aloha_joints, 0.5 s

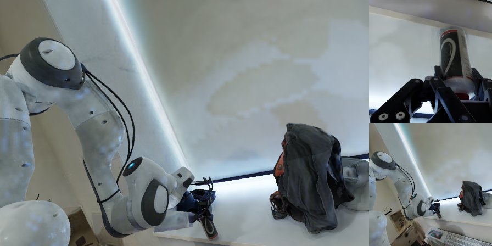R joints 28 20 -9 -159 -6 213 5, 465 169 78, 51 18 -84, -33 94 0, 41. Camera 59 -481 429, 61 79 -3, 71 -56 -43
[0.481, 0.342, -0.154, -2.780, -0.100, 3.713, 0.091, 0.47]

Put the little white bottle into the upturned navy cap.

[0.540, 0.138, -0.156, -2.784, -0.039, 3.508, 0.045, 0.02]
